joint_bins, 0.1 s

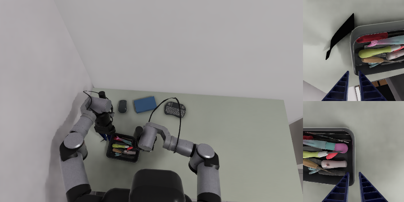R joints -69 -20 61 -88 -64 85 -7, 318 62 82, 2 17 -98, -13 -98 -17, 20. L joints -73 44 -70 -43 99 95 87, 366 263 76, -39 -10 -91, -15 -97 17, 20. Camera 77 -4 1336, 40 2 -91, 6 -100 1

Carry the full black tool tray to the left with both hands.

done
